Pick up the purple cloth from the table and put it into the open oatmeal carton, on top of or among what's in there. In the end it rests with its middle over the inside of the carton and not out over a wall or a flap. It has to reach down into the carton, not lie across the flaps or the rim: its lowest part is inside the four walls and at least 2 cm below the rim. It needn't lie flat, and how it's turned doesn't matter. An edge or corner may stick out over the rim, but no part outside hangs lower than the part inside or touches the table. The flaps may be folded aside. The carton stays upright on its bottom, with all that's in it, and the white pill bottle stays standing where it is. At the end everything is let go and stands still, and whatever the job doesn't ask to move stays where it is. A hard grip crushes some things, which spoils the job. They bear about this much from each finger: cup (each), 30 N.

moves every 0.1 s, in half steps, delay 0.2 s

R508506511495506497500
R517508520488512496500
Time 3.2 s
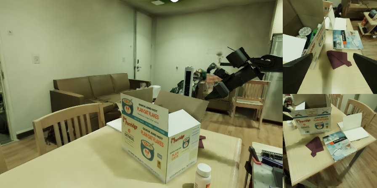C513 R579542428438565544557499582087

R526520536481524493491
R533530546478530491491
R531550550471536490491
R526562549470540489495
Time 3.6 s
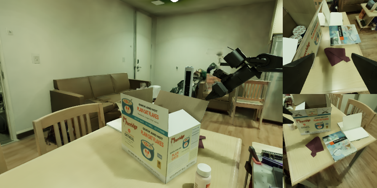C513 R583546433446572544566504575077

R514574539468540488491
R506580532468540488494
R499582524468542488491
R496584516468542488495
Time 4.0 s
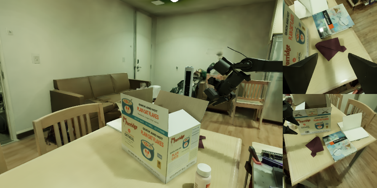C513 R587559442464585540585511552063

R491584509468540488491
R487586503466540487495
R486586497466540487492
R487588495468542488495
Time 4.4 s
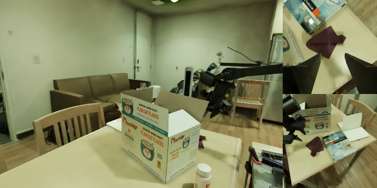C513 R587577445483595527597511522048

R488578494472538488500
R488566494474532489500
R490552493480524492500
R490542493484520496500
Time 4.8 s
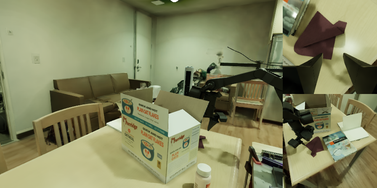C513 R585593443498600509600503493042

R494530495490514497500
R496518495492510498500
R496506500
hold
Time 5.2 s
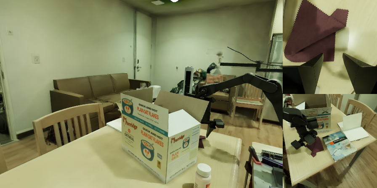C513 R584601442502600499598498480041

hold
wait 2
R500502500
R503506499
R503508499
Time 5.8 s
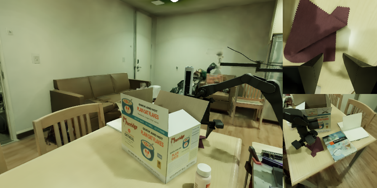C513 R583602442502600498598498479041

R503508499
R503506499
R503506499
R503508499
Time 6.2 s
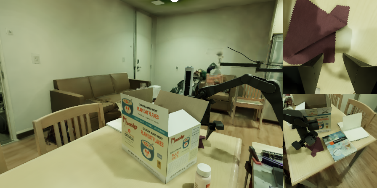C513 R584603442502600498598498478041

R501510498
R503508499
R503506499500498500500
R500506500
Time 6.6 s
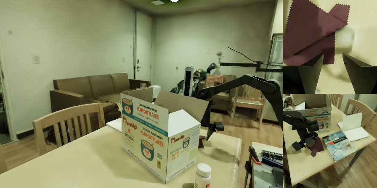C513 R584605442502600498598498478041

R501508498
R501510498
R500510500
R500508500
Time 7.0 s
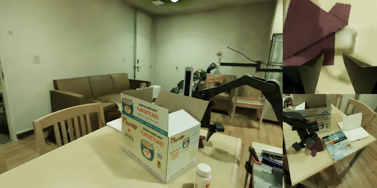C513 R584606442502600498598498479041

R500508500
R500508500
R500510500
R501510498
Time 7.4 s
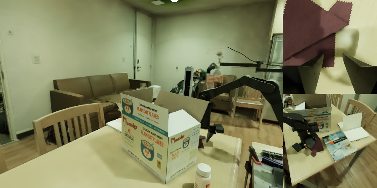C513 R584608442502600498598498479041

R501508498
R500506500
R500508500
R501510498
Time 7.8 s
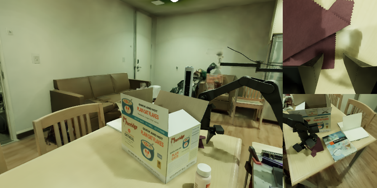C513 R584609442502600498598498479041

R501510498
R500500500
R500500500
hold
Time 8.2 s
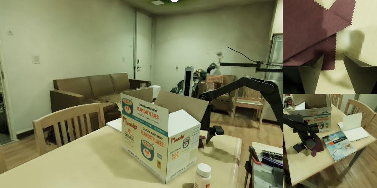C513 R584610442501600498598498479041

hold
R500502500500500500484
R500504500502500501484
R501504498500500500469
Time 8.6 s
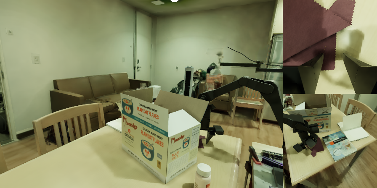C513 R584610442501600498598498479036

R501502498500500500481
R500502500500500500488
R501502498500500500494
R500500500500500500494
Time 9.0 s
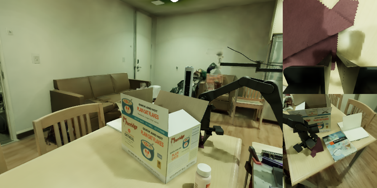C513 R584610442501600499598499479007

R501500498500500500494
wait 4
R500488500502498501494
R499474502503498504494
R497450501507498508494
R495430504511498510494
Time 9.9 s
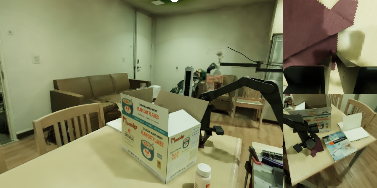C513 R584610442501600499598499480007

R498408504513498514494
R496392503515496514494
R498376504516496517494
R495368504518496518494
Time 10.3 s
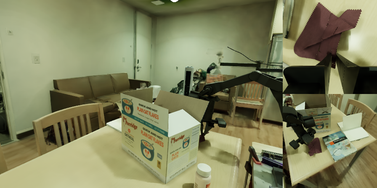C513 R584595442494600506598507481007

R496364503519494519494
R497364501519494519494
R497366501519494519494
R498364504519496519494
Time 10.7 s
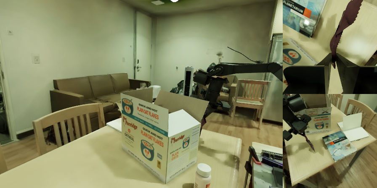C513 R583570443482597517597520487007

R496364503527496525494
R496362500533496533494
R495364502535496536494
R495366502537496537494
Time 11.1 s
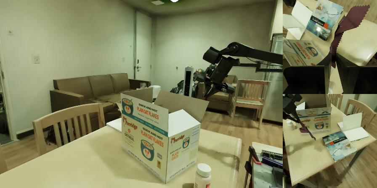C513 R582543443467589531593537494007

R489370499537496537494
R484376496538494535494
R467390490538496535494
R455402486539496538494
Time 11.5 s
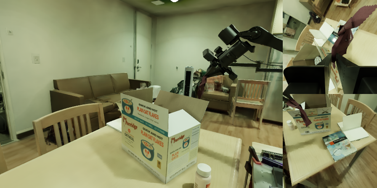C513 R579518444446568550581558509007

R426420473529486535494
R404430464523474530494
R385456457515472523494
R382476455513474523494
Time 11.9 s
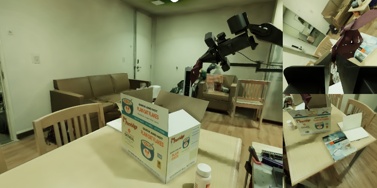C513 R567500440429540557564571530007

R377490455512476520494
R377494455512476520494
R382504455513472523494
R383516456515468523494
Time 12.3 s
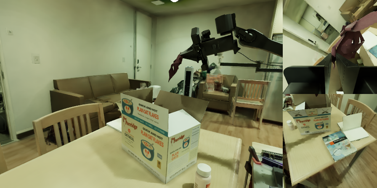C513 R542497431414524545546576547007

R398550463506476501494
R412576466495488479494
R442590477490496468494
R465590489491498469494
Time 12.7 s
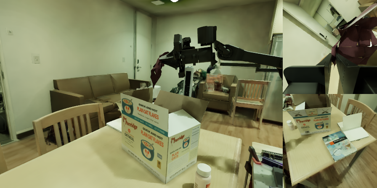C513 R519505423406517530532575558006

R486578497493500474494
R492562498493500478494
R496540498496500487494
R498528499497500489494
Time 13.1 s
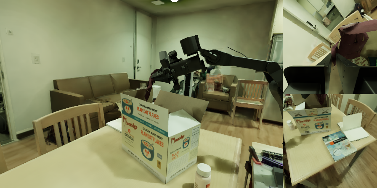C513 R512523420411538527546570554006

R498510499
hold
R502492501
R502494501
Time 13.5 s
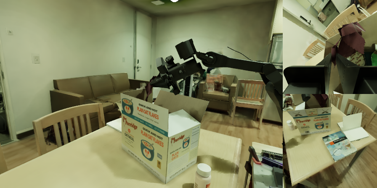C513 R512528420414545525551568552006

R502494501
hold
hold
hold
hold
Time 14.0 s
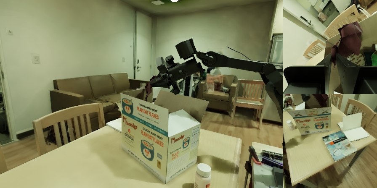C513 R512528420414545526551568552006

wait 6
R505512491
R508524484501498498494
R501550489498494490494
R492564498497494485494
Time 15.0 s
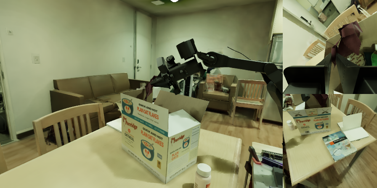C513 R513529419414544526551568553006

R482572504496494482494
R478574507495492479494
R479570505497492480494
R484570501496492482494
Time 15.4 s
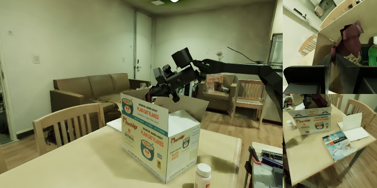C513 R511541418418553521555564553006

R487566500497494485494
R490558497497494485494
R493548496497494487494
R496540498497496489494
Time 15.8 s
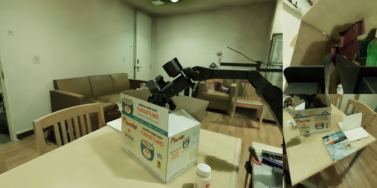C513 R508554419424563516560559554006

R496528500499498493494
R496520500500498496494
R499510502
R500506500
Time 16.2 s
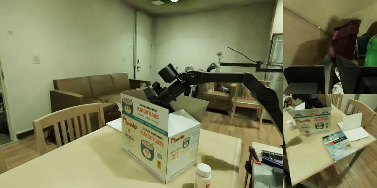C513 R507561418428568513562556555006

hold
hold
hold
hold
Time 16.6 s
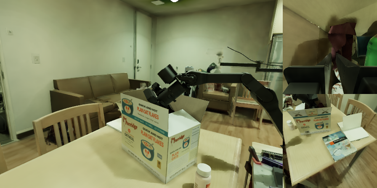C513 R507562418428568513562555555006

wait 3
R501500503500500500540
R500500500500500500540
R500500500500500500539
R500500500500500500517
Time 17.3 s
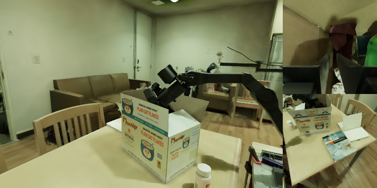C513 R507562418428568513562555555024

hold
hold
hold
R502488501499502502500
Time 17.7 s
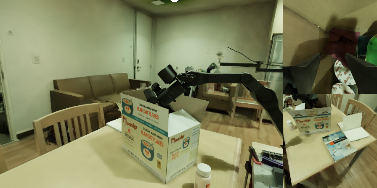C513 R507562418428568512562556555053

R504472502500502504500
R509452505502504510500
R512438504503506515500
R513422505503508520510
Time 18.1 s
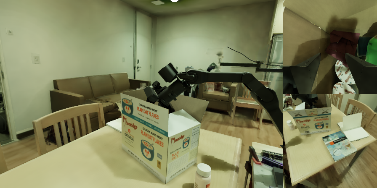C513 R508558418427567513562557555052

R514410507504510522510
R514402507505512525521
R514402507507512526515
R511422505505508521514
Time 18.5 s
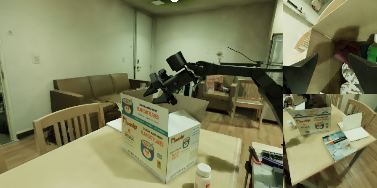C513 R510542420419556519556563553068

R509440505505506516505
R504470502503504508500
R502492501
hold
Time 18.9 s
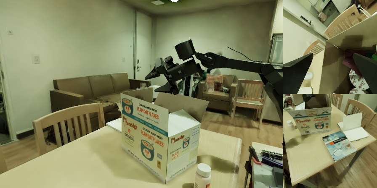C513 R511528421414544526550568553086

hold
hold
hold
hold
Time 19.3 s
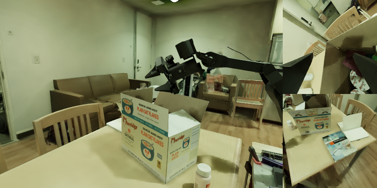C513 R511528421414543527550568553086

hold
hold
hold
hold
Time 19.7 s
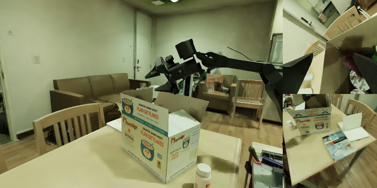C513 R511528421414543527551568553086

hold
hold
hold
hold
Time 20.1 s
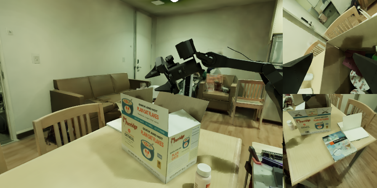C513 R511528421414543527551568553086

hold
hold
hold
hold
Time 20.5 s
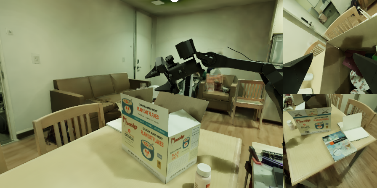C513 R511528421414543527551568553086

done
